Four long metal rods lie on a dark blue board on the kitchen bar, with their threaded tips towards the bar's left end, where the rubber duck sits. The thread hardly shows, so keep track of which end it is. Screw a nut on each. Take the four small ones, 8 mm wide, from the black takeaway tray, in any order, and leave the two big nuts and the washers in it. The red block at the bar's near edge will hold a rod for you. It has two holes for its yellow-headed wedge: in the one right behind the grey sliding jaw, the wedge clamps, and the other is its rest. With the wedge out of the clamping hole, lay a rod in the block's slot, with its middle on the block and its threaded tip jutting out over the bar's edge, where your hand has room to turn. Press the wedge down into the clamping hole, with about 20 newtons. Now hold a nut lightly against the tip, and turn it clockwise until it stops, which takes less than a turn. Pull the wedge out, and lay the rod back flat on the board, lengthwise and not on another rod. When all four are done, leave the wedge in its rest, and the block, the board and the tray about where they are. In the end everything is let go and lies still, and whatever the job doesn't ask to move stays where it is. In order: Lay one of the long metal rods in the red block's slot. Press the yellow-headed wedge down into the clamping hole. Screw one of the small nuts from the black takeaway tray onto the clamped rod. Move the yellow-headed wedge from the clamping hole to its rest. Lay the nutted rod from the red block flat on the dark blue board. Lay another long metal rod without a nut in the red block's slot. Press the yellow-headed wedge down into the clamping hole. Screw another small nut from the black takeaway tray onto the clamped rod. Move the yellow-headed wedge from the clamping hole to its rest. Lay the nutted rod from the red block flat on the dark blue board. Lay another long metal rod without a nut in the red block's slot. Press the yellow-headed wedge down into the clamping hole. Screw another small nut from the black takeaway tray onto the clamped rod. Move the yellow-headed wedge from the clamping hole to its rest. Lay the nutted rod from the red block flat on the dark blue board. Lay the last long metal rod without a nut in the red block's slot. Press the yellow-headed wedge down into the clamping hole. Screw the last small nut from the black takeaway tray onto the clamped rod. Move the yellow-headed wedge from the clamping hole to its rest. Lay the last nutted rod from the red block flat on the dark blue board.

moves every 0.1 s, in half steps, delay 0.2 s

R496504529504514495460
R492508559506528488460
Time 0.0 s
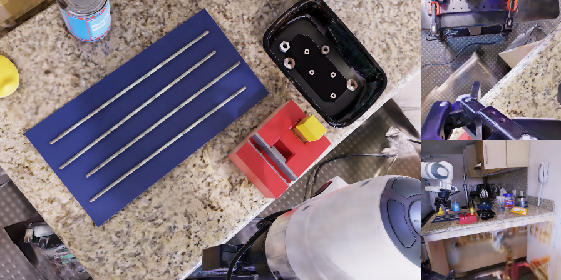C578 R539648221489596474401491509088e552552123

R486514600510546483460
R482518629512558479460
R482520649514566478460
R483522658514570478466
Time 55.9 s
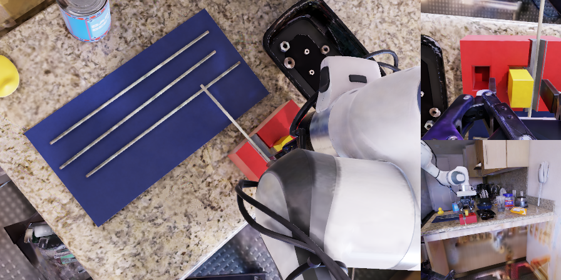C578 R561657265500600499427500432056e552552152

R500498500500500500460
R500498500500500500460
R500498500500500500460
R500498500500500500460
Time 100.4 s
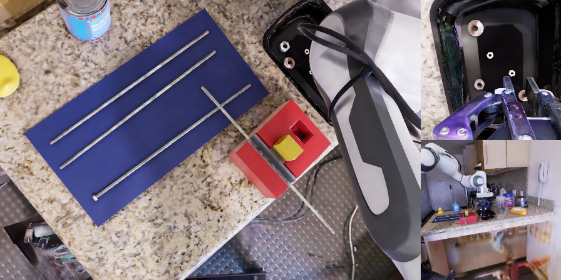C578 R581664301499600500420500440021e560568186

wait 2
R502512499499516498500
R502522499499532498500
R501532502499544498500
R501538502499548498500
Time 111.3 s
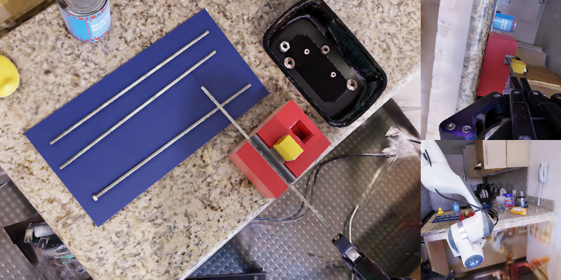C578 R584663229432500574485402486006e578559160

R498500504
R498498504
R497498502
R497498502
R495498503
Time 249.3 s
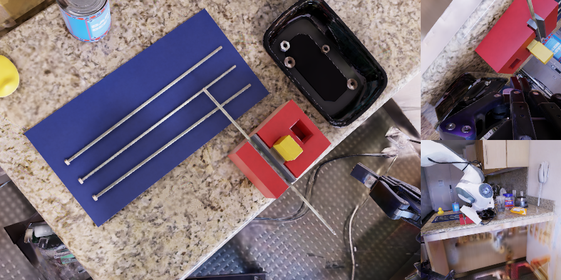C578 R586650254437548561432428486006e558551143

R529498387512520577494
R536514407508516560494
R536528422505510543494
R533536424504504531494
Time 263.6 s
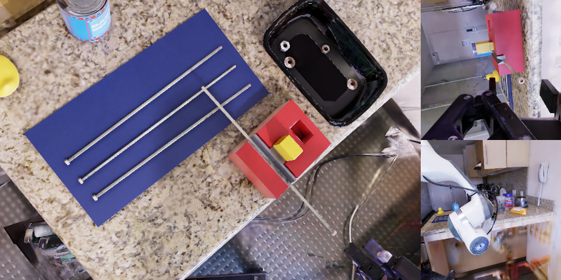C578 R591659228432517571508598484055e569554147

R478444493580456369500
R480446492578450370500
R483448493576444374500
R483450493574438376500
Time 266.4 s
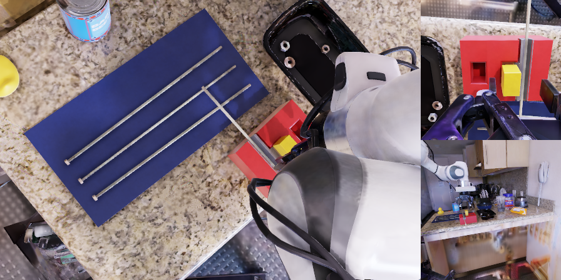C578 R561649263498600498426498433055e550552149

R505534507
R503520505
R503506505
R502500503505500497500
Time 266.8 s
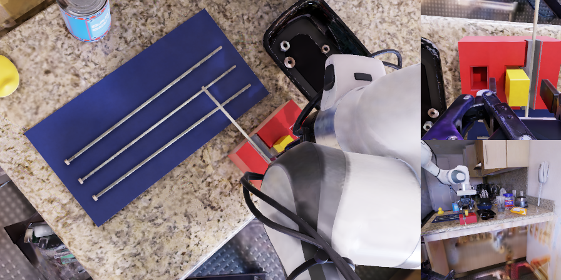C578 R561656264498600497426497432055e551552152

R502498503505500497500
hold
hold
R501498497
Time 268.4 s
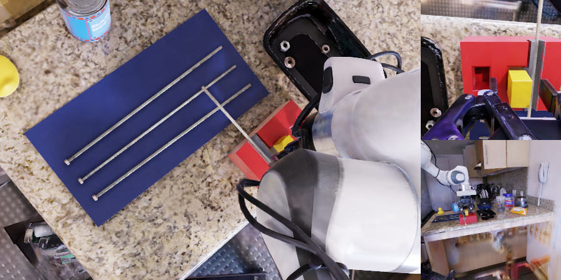C578 R561656264500600500426500432049e551552151

R501500502500500500465
R501500502500500500474
R501500502500500500477
R501500502500500500477
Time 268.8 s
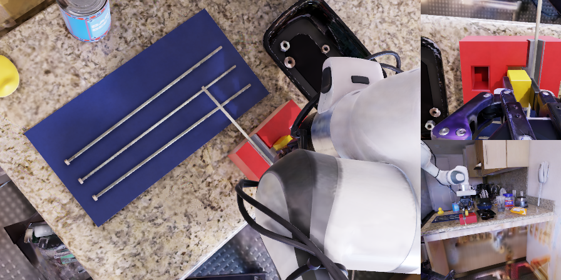C578 R561656264500600500426500432023e551552151

R501500502500500500477
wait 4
R501482502
R501464502
R501446502
R501426502
R501414502
R501402502
R501402502
R500420500
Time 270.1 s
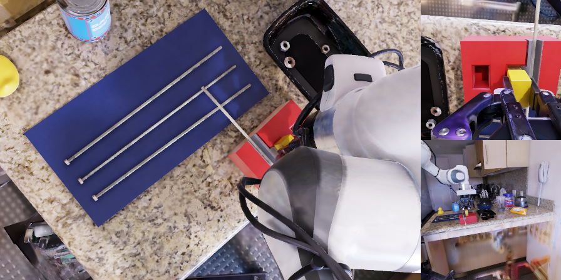C578 R561653264500600499426499432023e551552150

R516452513
R531476524
R547496536
R555508547
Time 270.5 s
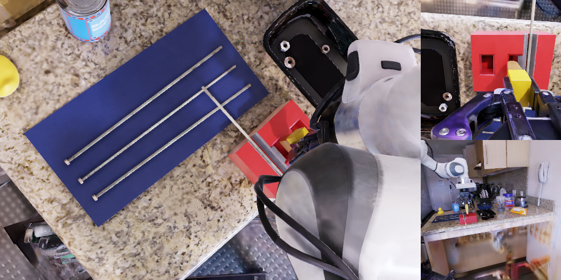C578 R562643266500600502426501433023e551552148

R539508539494496502490
R523504530495494503490
R506498520497494502490
R500492510497494502490
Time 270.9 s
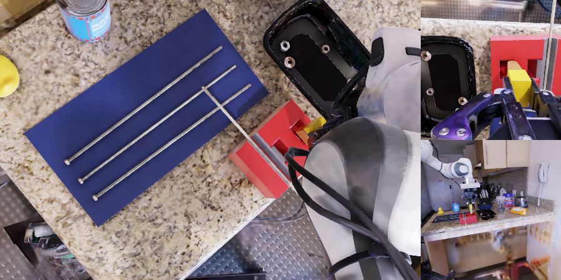C578 R570644270501600501425501434023e552552152

R497488507497494502490
R496488505497494502490
R498492504497494502490
R498496504
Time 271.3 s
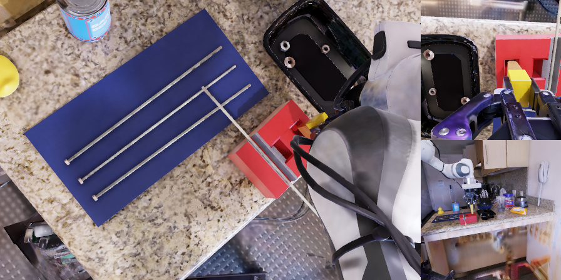C578 R570644271500600501425501434023e553553155

hold
R496502501
R497502499
R496500498
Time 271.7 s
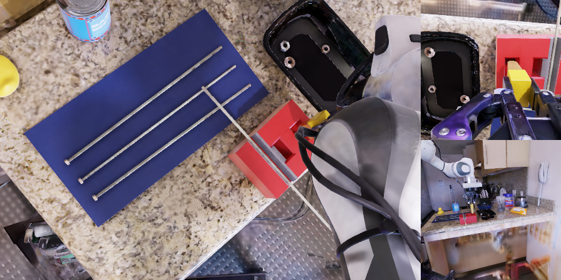C578 R570643272500600499427500432023e553553156

R496500498
R496498498
hold
hold
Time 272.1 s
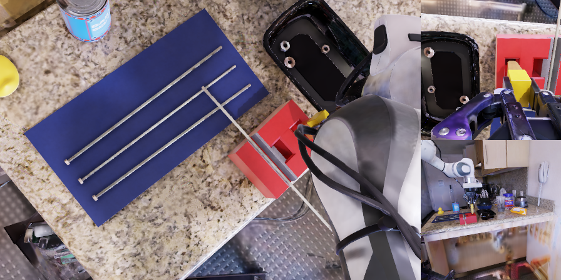C578 R570643272500600499427499432023e553553156

hold
R496506498
R494514495502502499490
R495526496
R497536495
R499546498
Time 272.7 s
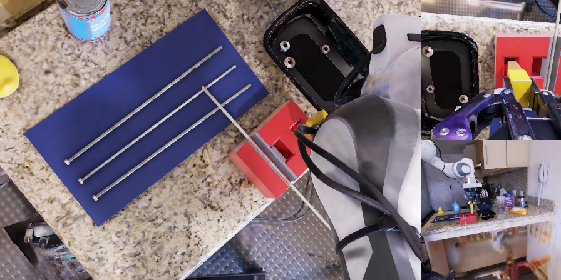C578 R570644272500600499427499432023e553553156

R499554503
R501550504
R501544504
R499532503
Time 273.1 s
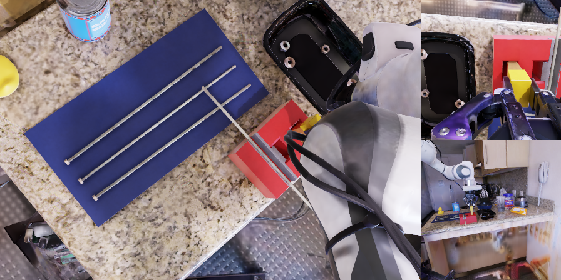C578 R569648271499600498427499432023e553553157

R499520503
R499512503
R499510503
R499510503
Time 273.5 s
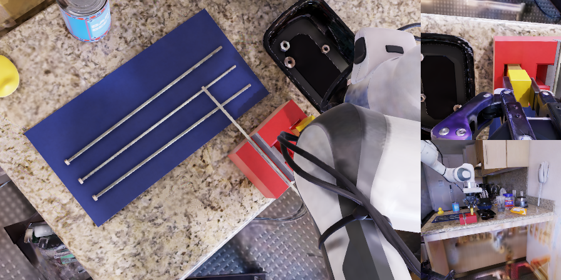C578 R569652271499600498427498432023e553553158

R499510503
R500508500
R500506500
R501506497
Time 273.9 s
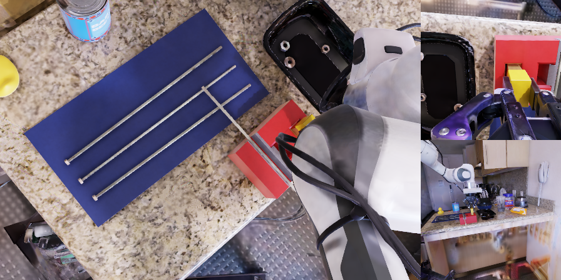C578 R569652272500600499427499432023e553553158

R499506496
R499506496
R499506496
R499506496
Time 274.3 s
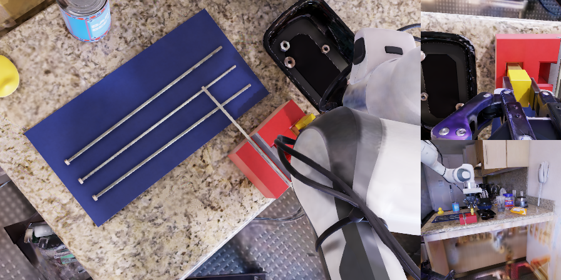C578 R569652272500600500426500433023e553553158

R499506496
R499506496
R499506496
R499506496499500498525
R499506496499500498525
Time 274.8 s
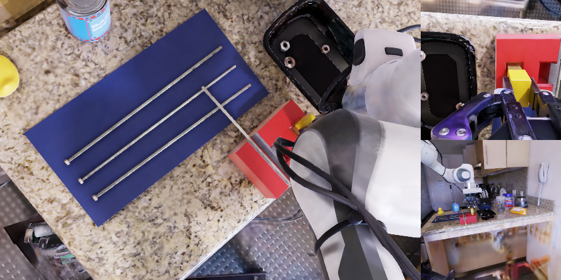C578 R569652272500600501426500433023e553553157

R499506496498500501525
R504498502500500500518
R506488508502500499509
R505486511
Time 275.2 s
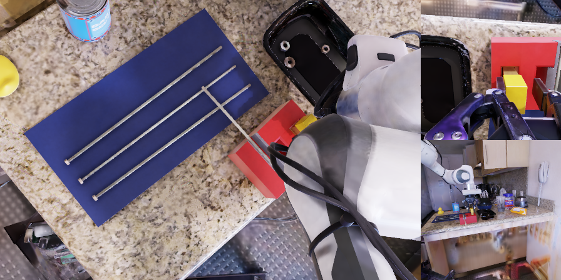C578 R569655270500600499426499433042e553553157

R505486511
R506488508
R503492505
R503496501
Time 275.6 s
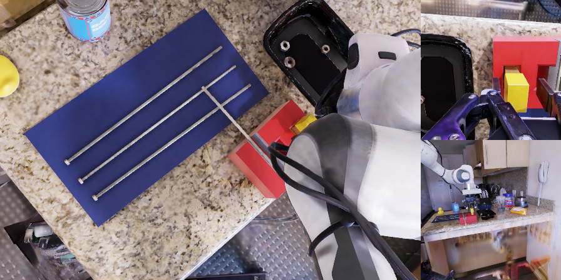C578 R569654271500600500426500433047e553553157

hold
R502502496
R502502496
R502474496
R501446497
R475438503
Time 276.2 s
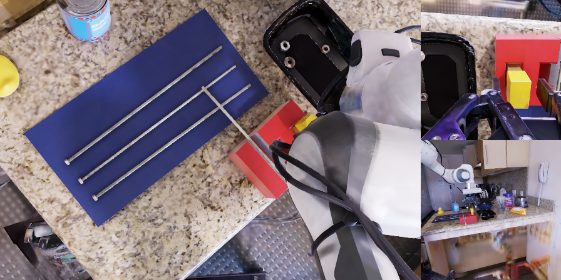C578 R569653272501600500426501433047e553553157

R449440504
R408468508
R376494510
R363518510499498503482
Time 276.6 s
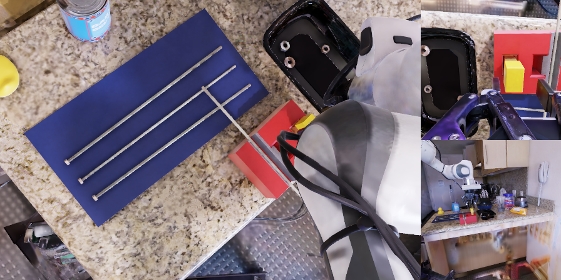C578 R567645273501600500426500433047e552553156

R366534510499498503482
R410560507499500503484
R447584505501500502493
R481590504
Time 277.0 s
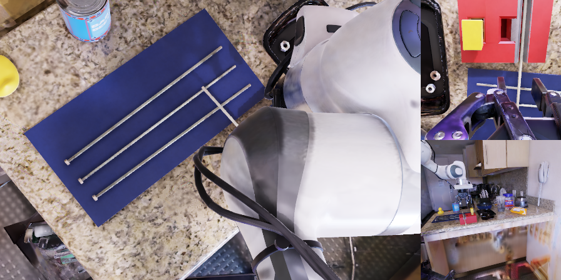C578 R547646274501600499426500432033e550553157

R494586502
R496576501
R496568501
R496546501
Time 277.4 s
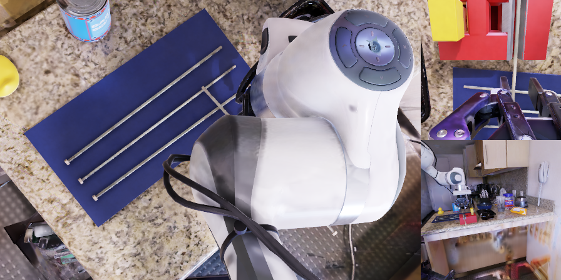C578 R543658274500600498426499432029e550554161

R494528502
R494514502
R494506502
R494506502
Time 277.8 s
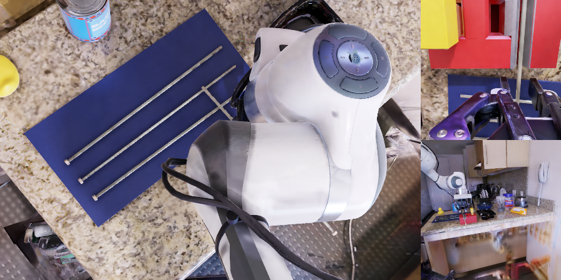C578 R544664274500600498426499432029e550555163

R494506502
R494506499
R496504498
hold
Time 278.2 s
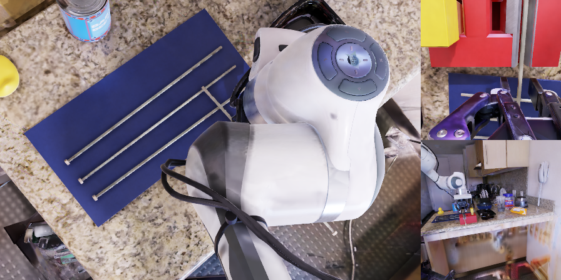C578 R543664275500600499426499432029e550555163

hold
R501496497
R501496497
R501496497
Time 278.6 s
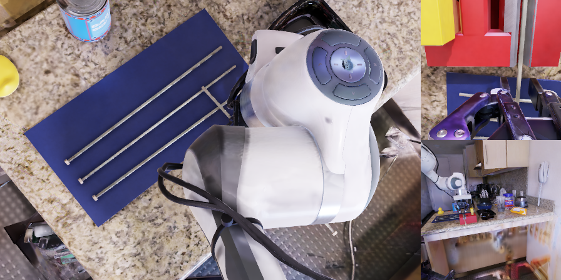C578 R543665275500600500426500432029e550555163

R501496497
hold
hold
hold
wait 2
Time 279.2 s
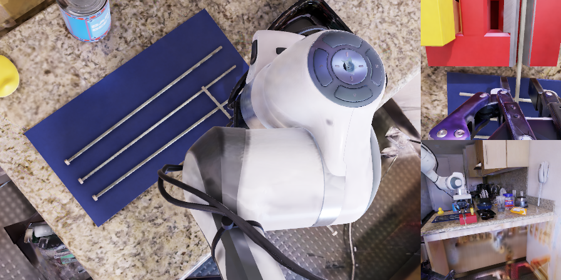C578 R543665274500600500426500432029e550555163

hold
R500500500498500501471
R500500500498500501471
R500500500498500501473
R500500500498500501482
R500500500498500501491
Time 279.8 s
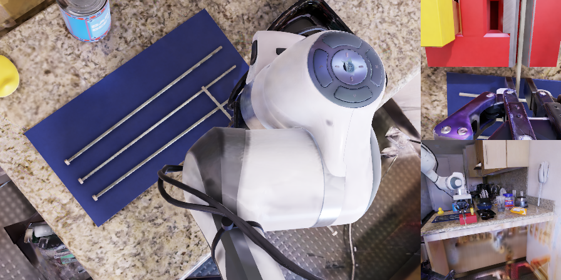C578 R543665274500600500426500432013e550555163

hold
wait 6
R498474501
R497448502
R497420502
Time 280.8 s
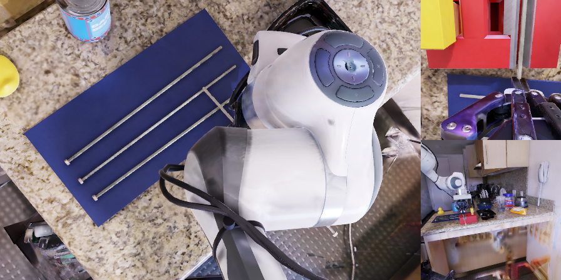C578 R543664274500600500426500433003e550555163

R495402503503502501497
R484416516503524501497
R472440529504546502497
R459472543504566502497
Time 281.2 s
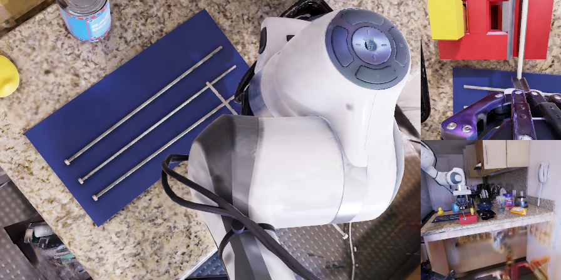C578 R543655274501600498425499433003e550554161

R452498553501576502497
R447512561501582502497
R447518568500586500497
R450520571500586500497
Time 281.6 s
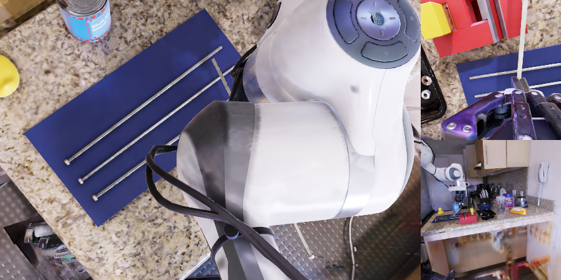C578 R538648278500600500408500460003e549555162

R454518573499586498497
R456516574499586496497
R456516574499586496497
R456516574499586496497
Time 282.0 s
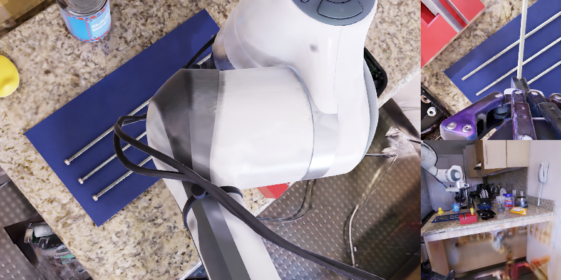C578 R530650286498600500400498503003e548558170

R458516573499588496497
R459516574501588494497
R459516574501588494497
R468540566501574494497
